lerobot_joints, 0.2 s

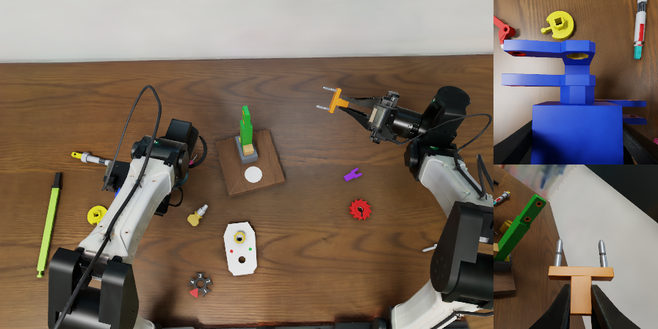R joints -11 107 65 31 -76 -53, 456 -177 251, 42 91 -6, 69 -28 66, 15. L joints -15 99 74 -70 -28 -95, 305 255 136, 6 48 -87, 98 -17 -3, 52. Camera 50 42 932, 38 -1 -93, -3 -100 0
{"right_j1.pos": -11.4, "right_j2.pos": 107.0, "right_j3.pos": 64.6, "right_j4.pos": 30.7, "right_j5.pos": -76.4, "right_j6.pos": -53.3, "right_grip.pos": 17, "left_j1.pos": -15.2, "left_j2.pos": 98.6, "left_j3.pos": 74.2, "left_j4.pos": -69.9, "left_j5.pos": -28.4, "left_j6.pos": -95.4, "left_grip.pos": 58}

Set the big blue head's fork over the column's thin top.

{"right_j1.pos": -6.4, "right_j2.pos": 114.6, "right_j3.pos": 67.9, "right_j4.pos": 41.9, "right_j5.pos": -75.6, "right_j6.pos": -68.7, "right_grip.pos": 0, "left_j1.pos": -20.2, "left_j2.pos": 89.6, "left_j3.pos": 72.0, "left_j4.pos": -67.6, "left_j5.pos": -30.6, "left_j6.pos": -80.0, "left_grip.pos": 12}
